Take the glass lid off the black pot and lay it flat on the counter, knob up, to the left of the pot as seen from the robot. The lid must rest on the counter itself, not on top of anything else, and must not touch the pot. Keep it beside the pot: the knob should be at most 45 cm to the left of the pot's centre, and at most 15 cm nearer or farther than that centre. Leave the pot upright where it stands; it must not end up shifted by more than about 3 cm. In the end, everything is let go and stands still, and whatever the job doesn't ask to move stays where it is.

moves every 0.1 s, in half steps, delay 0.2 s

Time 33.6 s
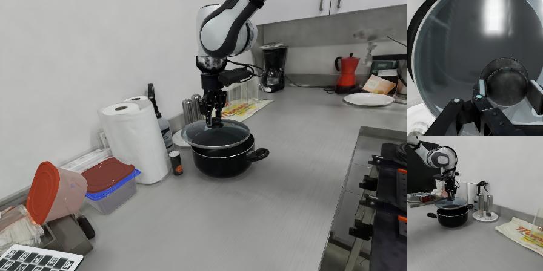C526 R499569414496600498438496421048e593454356

R514464502505506491490
R515464510505506493490
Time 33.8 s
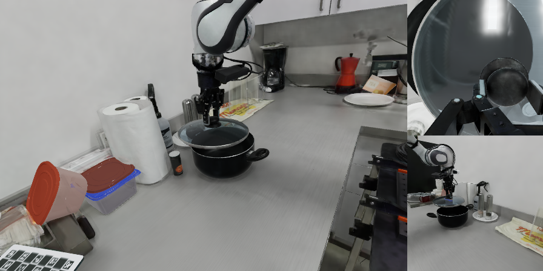C526 R498568411497600498438497421048e593453355

R515464510505504493490
R511464507505504493490
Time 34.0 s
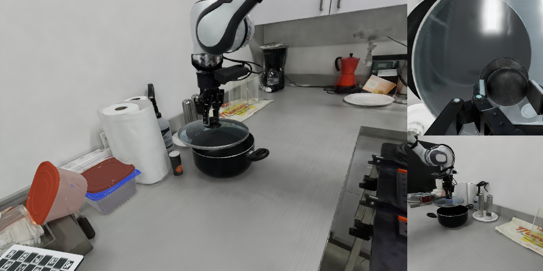C526 R499568412498600498438497422048e593453354

R511464505505504493490
R507466505505504495490
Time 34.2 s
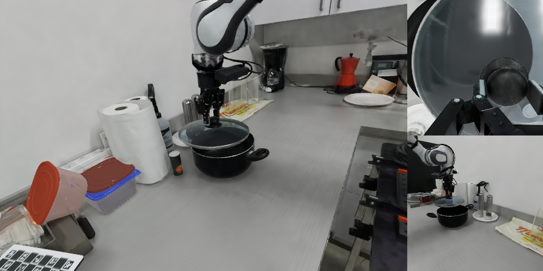C526 R499568412498600498438498422048e593453354

R504472502
R504484500
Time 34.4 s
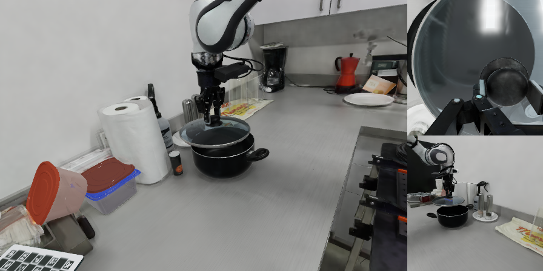C526 R500566413500600500437500422048e593453354

R502496500
R502506500
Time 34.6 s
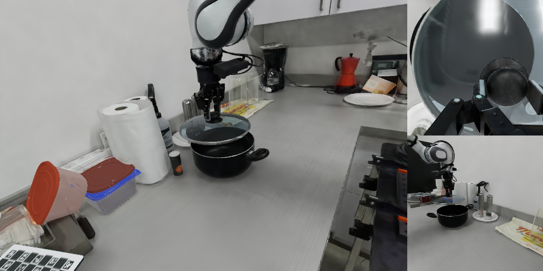C526 R500563413501600500436501423048e594452353

R502508500
R500508500
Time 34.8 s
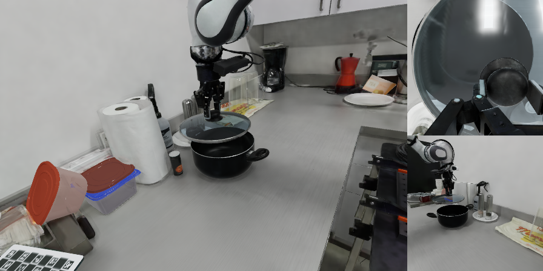C526 R500563413501600501436501423048e594452353

R500508500
R495508489
R492508481
R480506451
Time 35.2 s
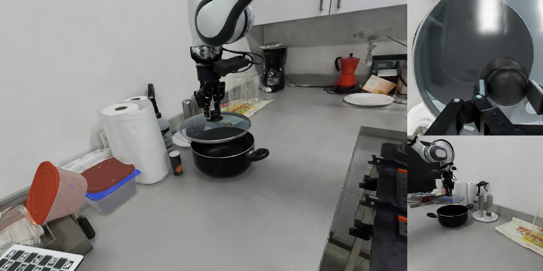C526 R500563413501600500436501423048e594452353

R469504426
R453502390
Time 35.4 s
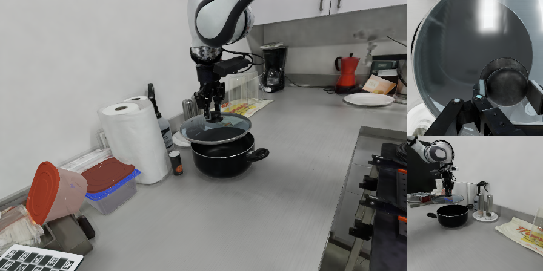C526 R500564411502600500436501423048e594452352

R444500364
R440498348
